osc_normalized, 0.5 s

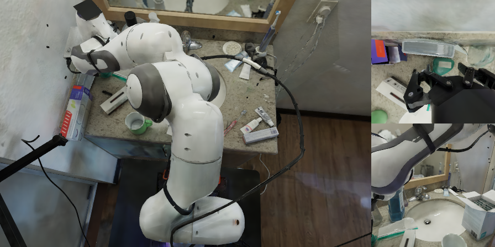R 583 445 47, 5 26 -96, 100 2 5, 88. Camera 43 26 909, 33 1 -94, 8 -100 1

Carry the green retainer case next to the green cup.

[0.000, 0.005, -0.008, -0.002, 0.029, -0.034, -1.00]
